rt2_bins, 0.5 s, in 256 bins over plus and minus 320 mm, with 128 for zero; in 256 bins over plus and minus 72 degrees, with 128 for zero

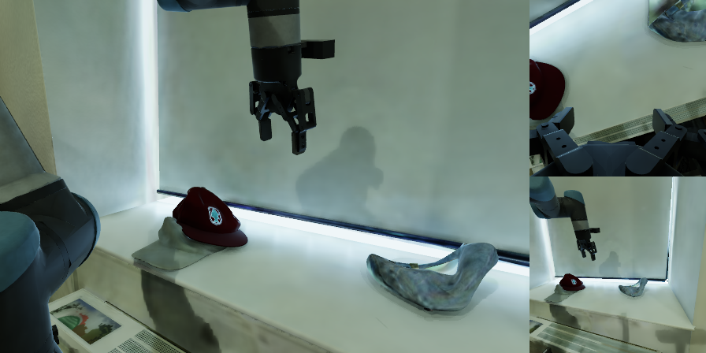R 351 -209 287, 26 3 -96, -52 -84 -17, 85. Camera -155 -390 339, 90 38 -20, 39 -92 0

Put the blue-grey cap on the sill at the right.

0 132 77 111 127 110 139 0
